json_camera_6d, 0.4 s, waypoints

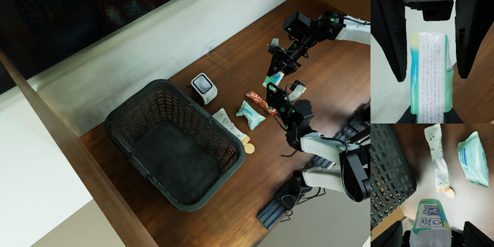R 346 -189 951, -54 69 48, 74 11 67, 52. L 335 -150 954, -29 -84 46, 73 12 68, 17. Camera 1011, -1 -45 -89
{"right": {"position": [0.346, -0.189, 0.951], "rotation": [-0.406, -0.717, 0.567, 0.736, 0.111, 0.667], "gripper": 0.052}, "left": {"position": [0.335, -0.150, 0.954], "rotation": [0.624, -0.530, -0.574, 0.727, 0.123, 0.676], "gripper": 0.017}}

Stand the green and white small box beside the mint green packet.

{"right": {"position": [0.346, -0.189, 0.951], "rotation": [-0.405, -0.717, 0.567, 0.737, 0.111, 0.667], "gripper": 0.037}, "left": {"position": [0.335, -0.150, 0.954], "rotation": [0.624, -0.530, -0.574, 0.727, 0.123, 0.676], "gripper": 0.012}}
